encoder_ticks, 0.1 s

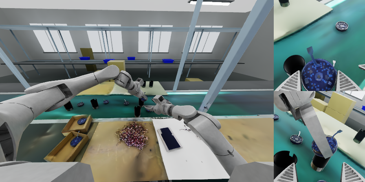R joints -80 -31 -11 -148 -1 -60 20, 399 -79 156, 81 41 -43, 57 -74 36, 82. L joints 0 41 68 -107 -105 56 38, 469 -37 165, 51 -43 -75, -65 -76 -1, 64. Base. Camera -121 26 573, 87 0 -50, 0 -100 0
1142,1697,1920,361,2031,1363,2275,82,2046,2520,2821,834,848,2681,2476,64,0,0,2048

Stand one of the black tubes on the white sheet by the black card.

1150,1706,1917,365,2039,1344,2282,84,2053,2543,2812,806,842,2674,2482,23,0,0,2048
